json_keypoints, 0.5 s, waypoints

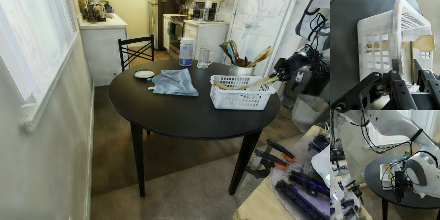R 378 -284 136, 24 83 -51, 38 40 83, 24. Camera 74 645 469, 66 -50 -56, -60 -80 1
{"arm": {"points": [349.6, -383.8, 196.8, 369.9, -293.2, 117.6, 386.6, -275.5, 154.5]}}

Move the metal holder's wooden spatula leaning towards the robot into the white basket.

{"arm": {"points": [337.6, -427.5, 235.1, 350.4, -343.9, 140.6, 381.0, -311.3, 209.0]}}
